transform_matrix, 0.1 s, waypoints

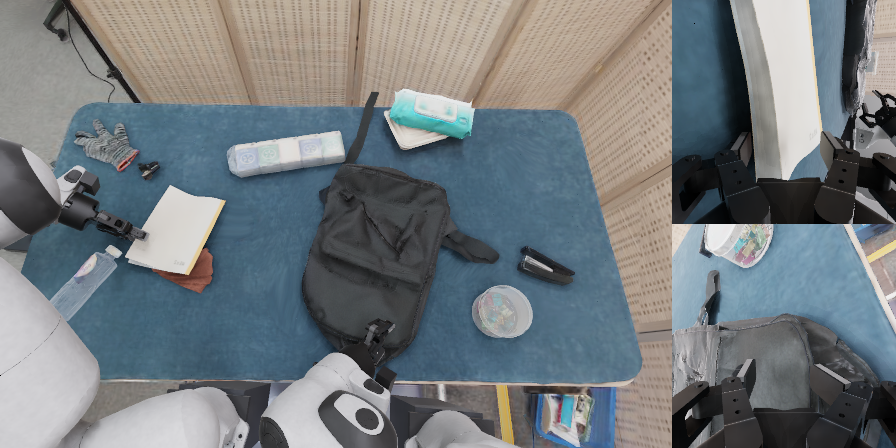R 196 -98 69, 50 -51 -70, -76 14 -64, 50. L 370 469 44, -19 -83 -52, -11 -50 86, 60. Camera 135 1 841, 36 2 -93, 9 -100 1
right matrix: -0.427 -0.757 0.495 0.196 -0.848 0.145 -0.510 -0.098 0.314 -0.637 -0.703 0.069; gripper: 0.050
left matrix: 0.975 -0.110 -0.193 0.370 -0.222 -0.504 -0.835 0.469 -0.005 0.857 -0.516 0.044; gripper: 0.060

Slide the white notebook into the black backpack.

right matrix: -0.414 -0.774 0.479 0.190 -0.860 0.161 -0.484 -0.091 0.297 -0.612 -0.733 0.063
left matrix: 0.974 -0.117 -0.192 0.367 -0.224 -0.510 -0.830 0.469 -0.001 0.852 -0.523 0.044
